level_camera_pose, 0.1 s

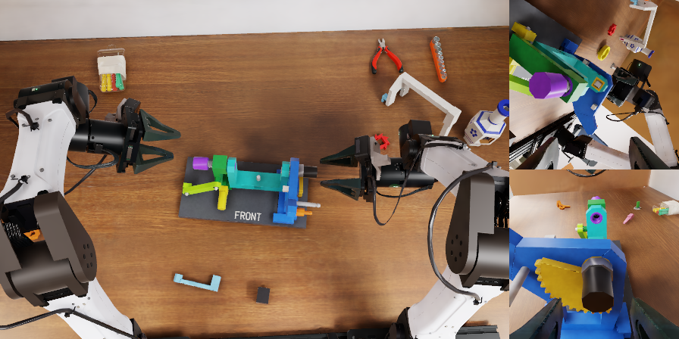R 146 772 296, -98 17 6, 7 4 100, 45. L -148 708 324, 88 46 9, 35 -78 51, 46. Camera 906, 1 93 36, 100 -1 0
R537693324402517506507504600045 L463677331588546509535422551046

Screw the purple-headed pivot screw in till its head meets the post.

R537693324402517506507504600046 L462681332590542509523436573047
